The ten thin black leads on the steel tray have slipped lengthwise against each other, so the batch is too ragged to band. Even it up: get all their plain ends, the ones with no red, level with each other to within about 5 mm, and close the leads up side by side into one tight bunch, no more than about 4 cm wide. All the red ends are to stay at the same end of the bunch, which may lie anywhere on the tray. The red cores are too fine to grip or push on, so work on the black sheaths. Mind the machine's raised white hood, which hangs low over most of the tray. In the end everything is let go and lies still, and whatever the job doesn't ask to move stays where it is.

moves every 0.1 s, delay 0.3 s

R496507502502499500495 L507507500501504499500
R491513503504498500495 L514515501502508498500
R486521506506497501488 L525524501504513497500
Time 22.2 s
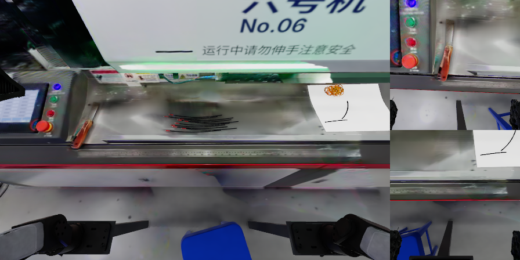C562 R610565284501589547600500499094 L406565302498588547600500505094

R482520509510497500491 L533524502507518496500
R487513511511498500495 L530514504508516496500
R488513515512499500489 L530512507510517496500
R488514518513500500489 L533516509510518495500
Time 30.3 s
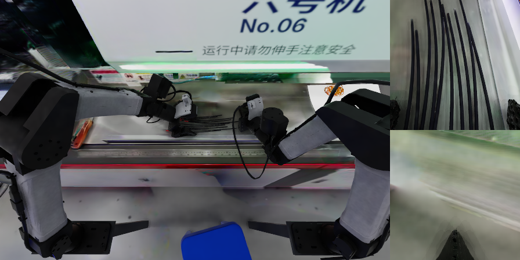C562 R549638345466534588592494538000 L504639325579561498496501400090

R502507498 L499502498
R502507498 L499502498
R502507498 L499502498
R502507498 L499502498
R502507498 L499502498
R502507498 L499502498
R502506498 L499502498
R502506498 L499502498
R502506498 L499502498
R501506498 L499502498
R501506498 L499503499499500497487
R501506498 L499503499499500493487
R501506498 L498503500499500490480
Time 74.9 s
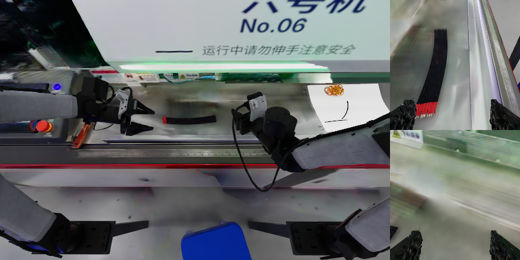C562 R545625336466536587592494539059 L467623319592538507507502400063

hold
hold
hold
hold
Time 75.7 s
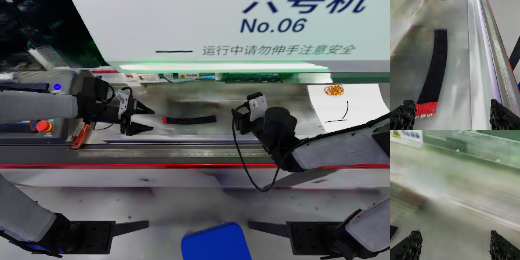C562 R545625336466536587592494539059 L467623319592538507507502400063

hold
hold
hold
hold
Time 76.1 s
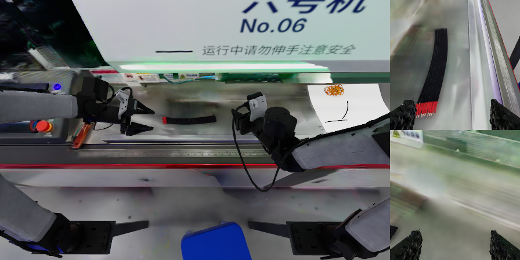C562 R545625336466536587592494539059 L467623320592538507507502400063

done
